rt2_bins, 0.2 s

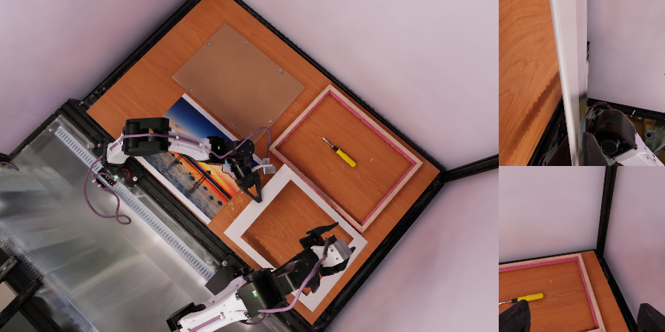R 268 -388 404, 92 -26 -29, -27 -96 0, 62. L 230 -157 99, -30 -92 -24, 0 -26 97, 3. Camera 110 -227 1357, 14 13 -98, 67 -74 0

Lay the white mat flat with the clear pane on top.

0 128 128 128 128 128 128 74 128 128 128 127 127 128 255
